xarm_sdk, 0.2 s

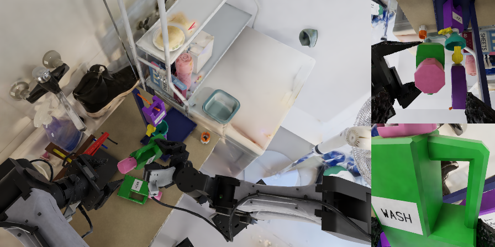R 276 -12 311, 93 21 -30, 37 -55 75, 82. L 275 110 390, 9 -67 -73, 99 12 1, 67. Camera 71 30 987, 32 -23 -92, -58 -81 0
right.set_servo_cartesian([275.8, -12.3, 311.3, 111.9, -36.1, 89.6])
right.set_gripper_position(745)
left.set_servo_cartesian([275.0, 109.9, 389.7, 179.0, 42.8, 96.3])
left.set_gripper_position(604)

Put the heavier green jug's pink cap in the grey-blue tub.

right.set_servo_cartesian([275.7, -12.1, 311.3, 111.9, -36.1, 89.8])
right.set_gripper_position(378)
left.set_servo_cartesian([280.0, 99.9, 379.4, 178.7, 43.4, 96.7])
left.set_gripper_position(611)
